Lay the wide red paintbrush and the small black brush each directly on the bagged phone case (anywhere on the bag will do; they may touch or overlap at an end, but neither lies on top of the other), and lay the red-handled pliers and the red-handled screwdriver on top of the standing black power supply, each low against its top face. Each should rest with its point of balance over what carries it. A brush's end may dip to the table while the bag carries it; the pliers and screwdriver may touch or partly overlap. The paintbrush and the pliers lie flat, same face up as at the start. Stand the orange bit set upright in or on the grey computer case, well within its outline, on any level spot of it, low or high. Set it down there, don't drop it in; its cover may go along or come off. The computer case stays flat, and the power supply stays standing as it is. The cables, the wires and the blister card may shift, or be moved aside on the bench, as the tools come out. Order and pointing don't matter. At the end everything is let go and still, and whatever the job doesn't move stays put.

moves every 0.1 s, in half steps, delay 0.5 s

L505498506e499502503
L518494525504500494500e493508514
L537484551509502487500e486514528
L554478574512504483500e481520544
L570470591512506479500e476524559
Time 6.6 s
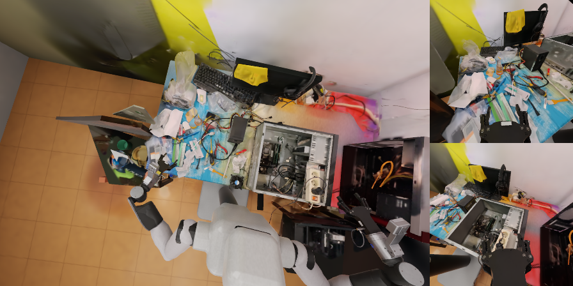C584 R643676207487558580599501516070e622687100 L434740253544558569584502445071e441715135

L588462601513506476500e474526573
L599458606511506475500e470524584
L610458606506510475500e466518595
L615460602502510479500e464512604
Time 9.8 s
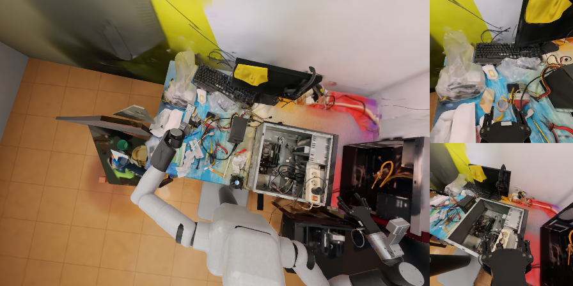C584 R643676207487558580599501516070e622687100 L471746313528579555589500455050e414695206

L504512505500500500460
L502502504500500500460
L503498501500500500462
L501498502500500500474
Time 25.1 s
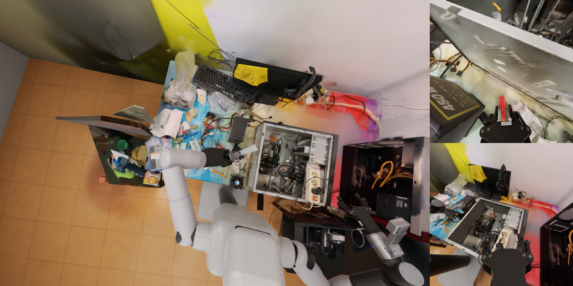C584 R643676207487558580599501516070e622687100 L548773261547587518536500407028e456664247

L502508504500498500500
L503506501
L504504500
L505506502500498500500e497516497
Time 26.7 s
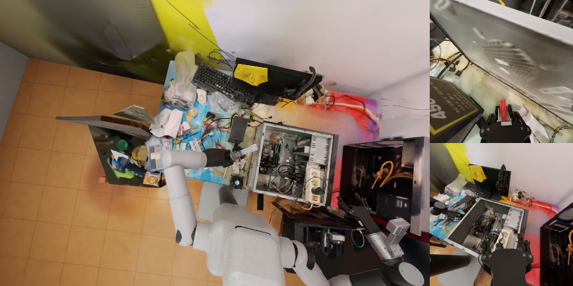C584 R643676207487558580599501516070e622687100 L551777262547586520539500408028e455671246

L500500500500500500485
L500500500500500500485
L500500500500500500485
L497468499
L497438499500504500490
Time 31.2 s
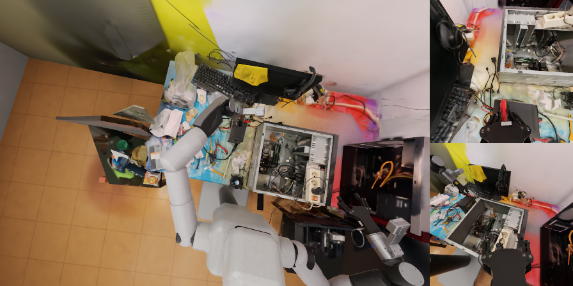C584 R643676207487558580599501516070e622687100 L547731305551586495489500401016e464648247

hold
hold
hold
hold
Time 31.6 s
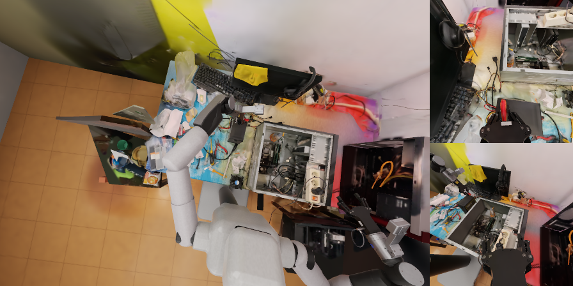C584 R643676207487558580599501516070e622687100 L546731306550586495489500401016e465649247

hold
L500510500501502502490
L502522499
L501528497
L497528499
L498522501
L498518501
L500510500498500501516
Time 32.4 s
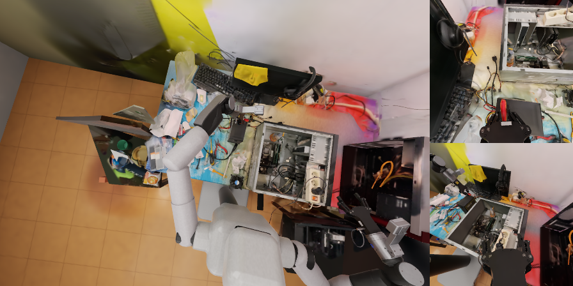C584 R643676207487558580599501516070e622687100 L546733305550587495488501401016e466650247

L498504501498500501516
L500502500500500500514e496508500
hold
hold
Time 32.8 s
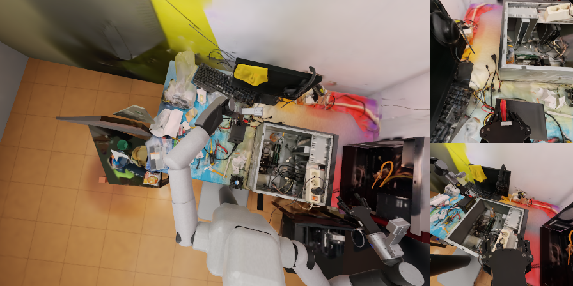C584 R643676207487558580599501516070e622687100 L546737305550587494488500401016e466652247

hold
hold
L491470500
L483438497
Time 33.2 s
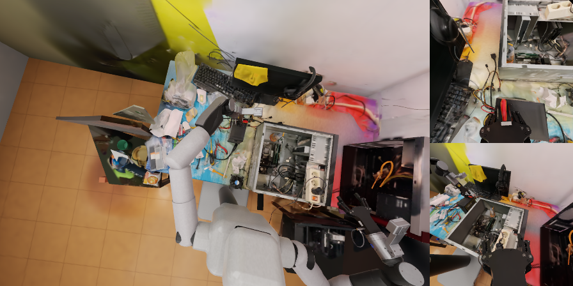C584 R643676207487558580599501516070e622687100 L546738305549587494488500401031e467653248

L453420493
L427422485
L410426482
L409426480
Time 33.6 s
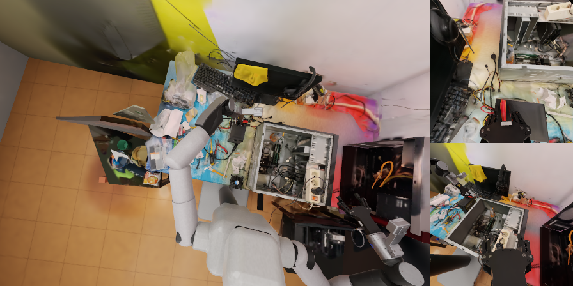C584 R643676207487558580599501516070e622687100 L546737304549587493488499401031e464651247

L421434481
L432442485
L461468491
L487486500
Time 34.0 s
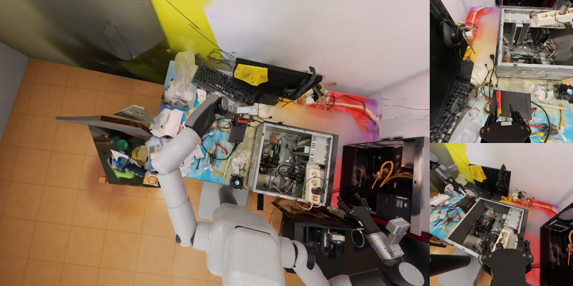C584 R643676207487558580599501516070e622687100 L533723302549587493488499401031e454643243

hold
hold
hold
L496528495501504502500e497510503
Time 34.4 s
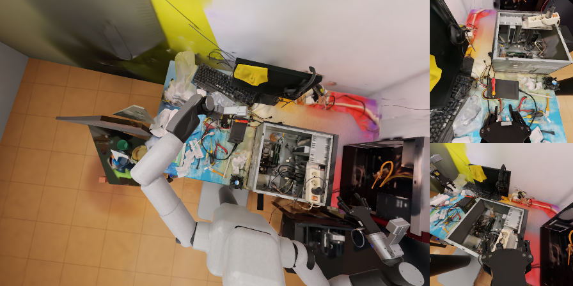C584 R643676207487558580599501516070e622687100 L520712299550587494488500401031e443638237

L486598478503518507500e494538511
L475680441503532507500e489572518
L474728395497544503500e482594519
L473726359491548500500e482600513
L481682353489542494500e482588504
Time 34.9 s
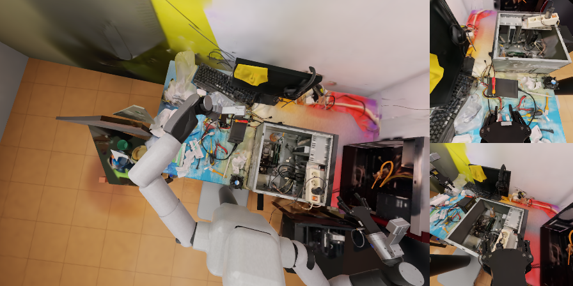C584 R643676207487558580599501516070e622687100 L520713299549587494487501401031e441640237

L491614388490526493500e486560498
L496546447494510496500e493526499
L500510487
hold
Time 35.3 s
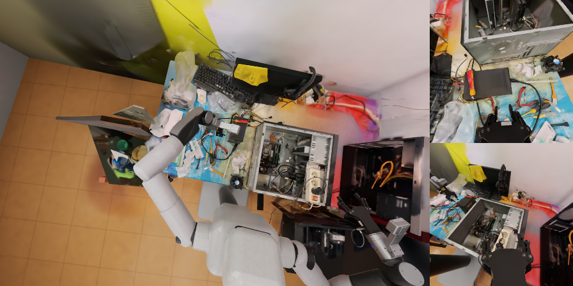C584 R643676207487558580599501516070e622687100 L515752282543589483459503409031e439652239

hold
hold
L501510502
L501522502
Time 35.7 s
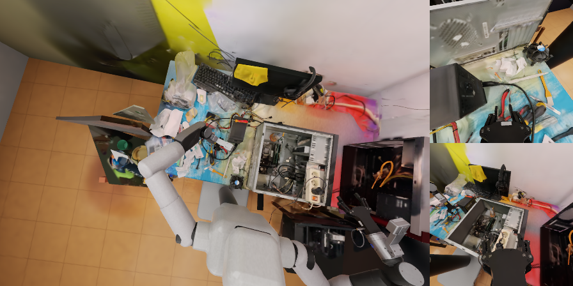C584 R643676207487558580599501516070e622687100 L514766268543587474448500414031e437661240

L500530500500502500500
L499532498e500532500
L499532498e499534498
L501530497499500498500
L500526500
L500520500
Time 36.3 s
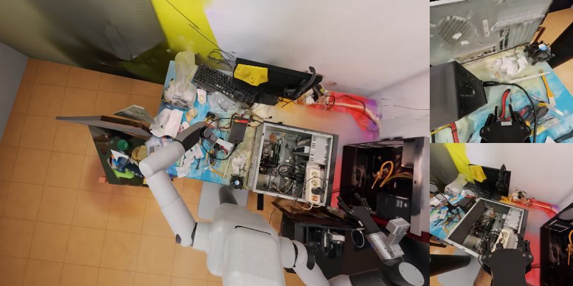C584 R643676207487558580599501516070e622687100 L514769269543587474448500415031e438663240

L500512500500502500469
L500504500500500500469
L502502499500500500481
L502500499500500500486
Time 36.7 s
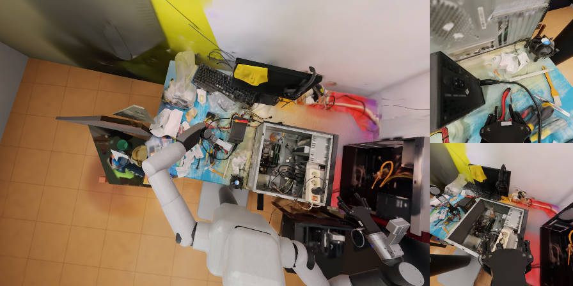C584 R643676207487558580599501516070e622687100 L513775268543587474447500415031e439668240

L502500499500500500486
L502500499500500500486
L506482517
L511466534
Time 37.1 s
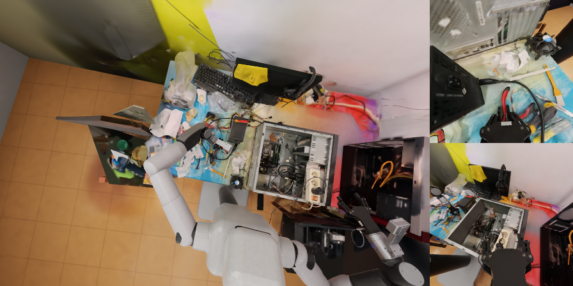C584 R643676207487558580599501516070e622687100 L513776268543587474447500415015e439669241

L515426528
L513396505
L514380492
L515380489
L516382486
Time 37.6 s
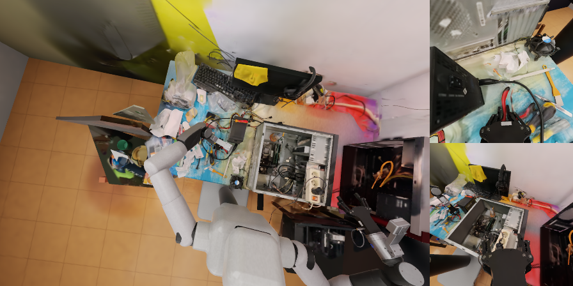C584 R643676207487558580599501516070e622687100 L514774271542586473447499415015e439667241

L516382486
L513394490
L512408492
L506448495
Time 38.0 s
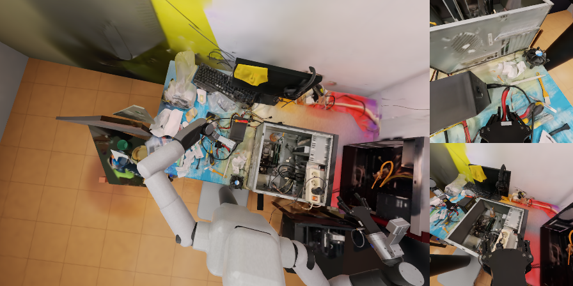C584 R643676207487558580599501516070e622687100 L516753269542587473447499415015e435658238

L503480501
hold
hold
hold
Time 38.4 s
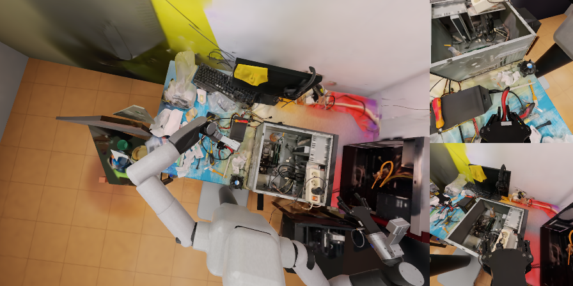C584 R643676207487558580599501516070e622687100 L519733266542587473447500415015e432650235

L512498517500492500490e510498507
L545496556500476500490e538498525
L582496599500458500490e572498542
L602496616500452500490e591500546
L593496603501456502490e589504541
L565498565501472502490e562504525
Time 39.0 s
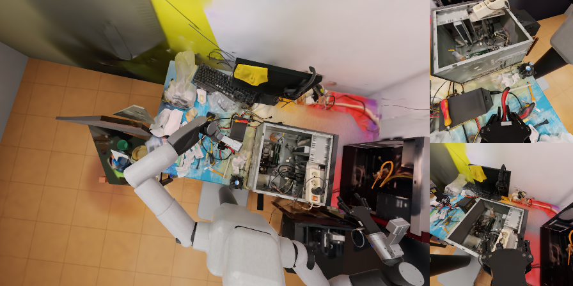C584 R643676207487558580599501516070e622687100 L520731267543586475449500414015e434648236

L530500526501490502490e529502511
L508502507
hold
hold
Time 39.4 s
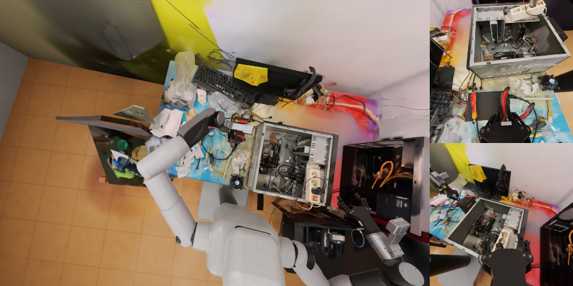C584 R643676207487558580599501516070e622687100 L537730288549586489479500402015e444648241

hold
L502512499501498497490
L502524499
L500520496
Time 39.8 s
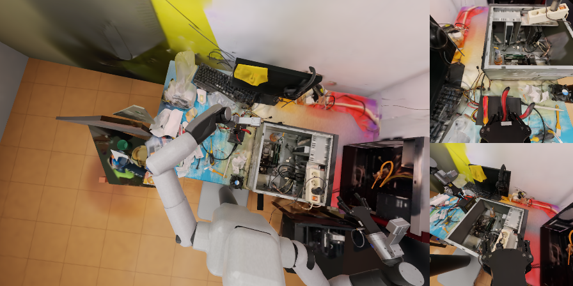C584 R643676207487558580599501516070e622687100 L541730291549587492483500401015e450649244

L501520497
L500526500
L500520500
L500516500
L500516500
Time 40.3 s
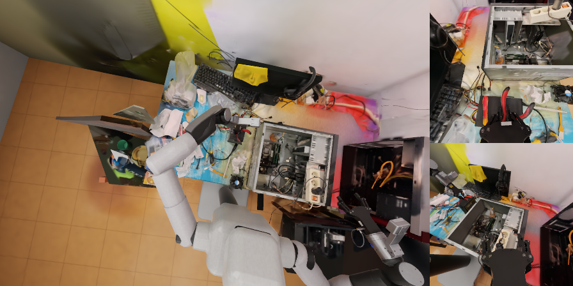C584 R643676207487558580599501516070e622687100 L541733291550586492484500401015e450650244

L500512500500500500514
L500506500500500500513
L500502500500500500511
hold
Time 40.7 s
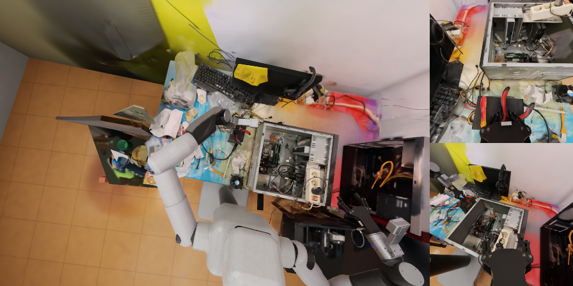C584 R643676207487558580599501516070e622687100 L541736291550586492484500401015e451652244

hold
hold
hold
L494470492500496500500
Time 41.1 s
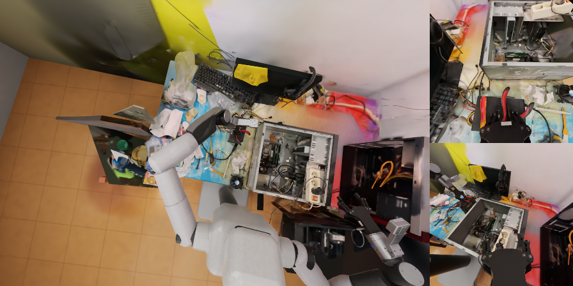C584 R643676207487558580599501516070e622687100 L541737291550586492484500401026e451652244

L488438483500494500500
L469420461501482502487
L455420439501470502487
L446422421499468503492
L448422420499468503500
L455430430501472502500
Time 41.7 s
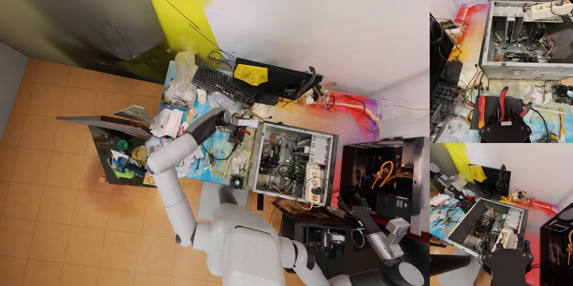C584 R643676207487558580599501516070e622687100 L540733289550587493487499401026e446650242

L459438439501476502500
L478464466502488499500
L496484491
hold
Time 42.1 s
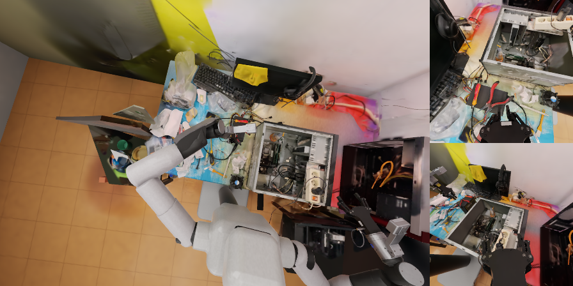C584 R643676207487558580599501516070e622687100 L530719276547588503511498401014e432644233

hold
hold
L497504508500496500500e500504500
L493520527498486496500e497514503
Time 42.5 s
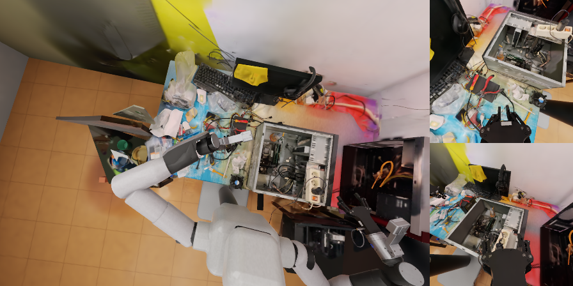C584 R643676207487558580599501516070e622687100 L525711269547588509521498402014e423644226

L484546551497474493500e494530505
L467574572494462492500e491546504
L443602583493452494500e488556503
L417626584492444497500e486562498
L391644574491440504500e484562494
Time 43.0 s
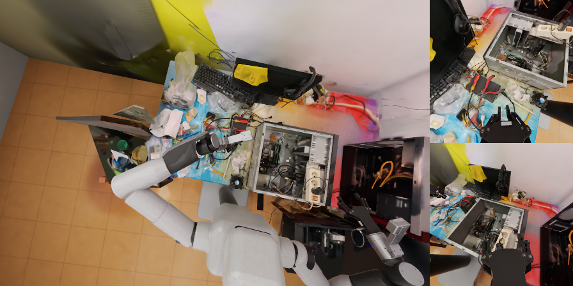C584 R643676207487558580599501516070e622687100 L524712271547588511525499403014e422646226

L367654554490438511500e484560490
L356650531488440517500e485554487
L360632511488448517500e486544484
L385600498491462515500e489532485
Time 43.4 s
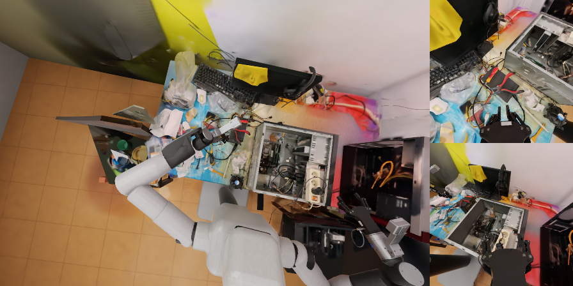C584 R643676207487558580599501516070e622687100 L515730288546586524554495416014e420655226

L426562492494476511500e493520490
L470528492495490504500e498508496
L495506498
hold
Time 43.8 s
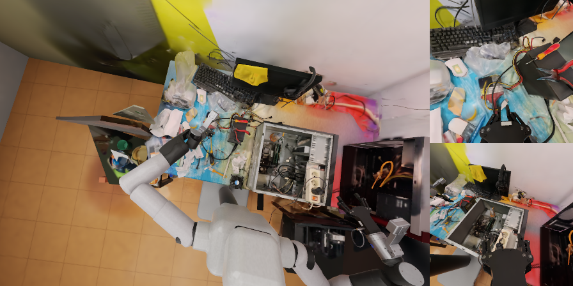C584 R643676207487558580599501516070e622687100 L487758297525591534584498446014e418664224

hold
hold
L498510501
L497520499
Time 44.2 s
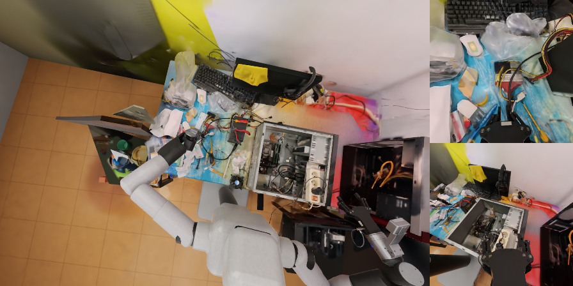C584 R643676207487558580599501516070e622687100 L478766296517593533589500455014e417668223

L496528495
L495530494
L496522495
L501518493500500500517
L507516492502500499517
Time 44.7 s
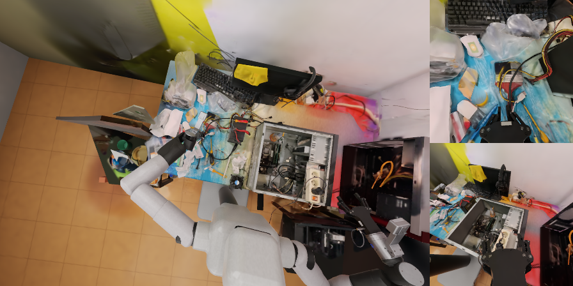C584 R643676207487558580599501516070e622687100 L477767296517593534589500455014e417668223

L507514490500502500511
L510508489
L513502490
L517502488
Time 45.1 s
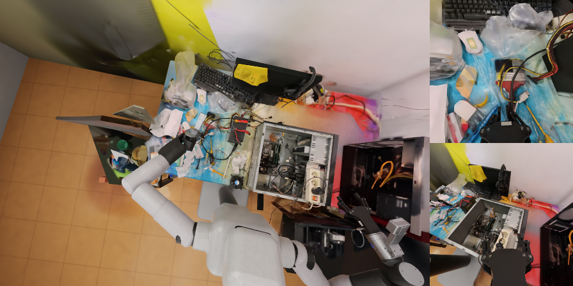C584 R643676207487558580599501516070e622687100 L477771296517592534589500455020e417669224

L516502491
L516502491
L514502492
L515500493
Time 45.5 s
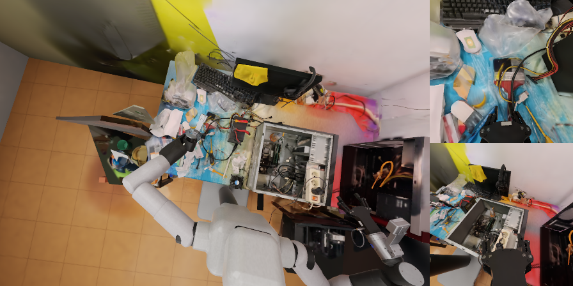C584 R643676207487558580599501516070e622687100 L478773295517592534589500455030e418670224

L509500496
L509502496
L509506496
L510506493
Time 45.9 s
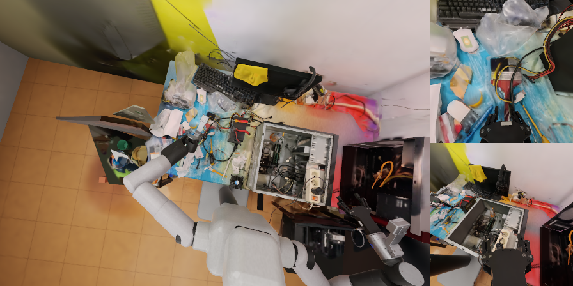C584 R643676207487558580599501516070e622687100 L480773293517592534589500455030e418670224

L510506493
L506508495
L505510496
L503512497
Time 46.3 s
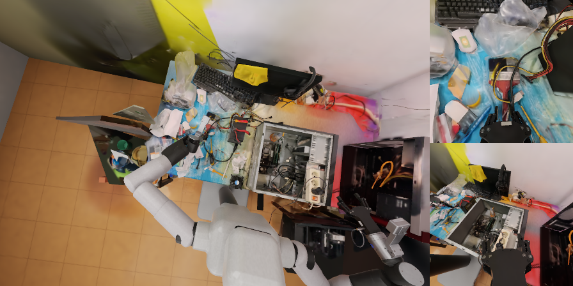C584 R643676207487558580599501516070e622687100 L482773293517592534589500455030e419671225

L500514496
L499516494
L498514492
L498512490
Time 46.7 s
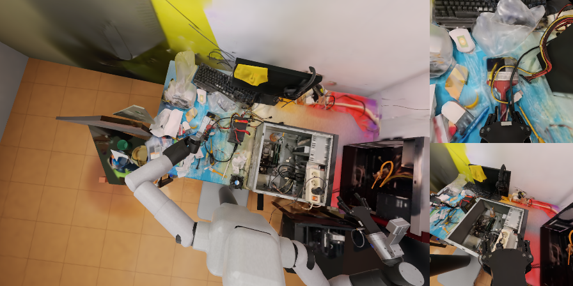C584 R643676207487558580599501516070e622687100 L483774293518592534589500455030e419671225

L498512490
L498512490
L498512490
L497512488
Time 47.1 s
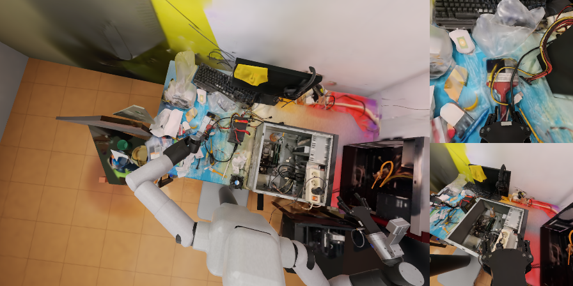C584 R643676207487558580599501516070e622687100 L483774294518592535589500455030e420671226

L497512488
L498512490
L498506490488500508494
L497502493477500513494
L497498499475502513500
L500492509479500512500
L505492515488500508500
L509494520
L507498515
L507500510
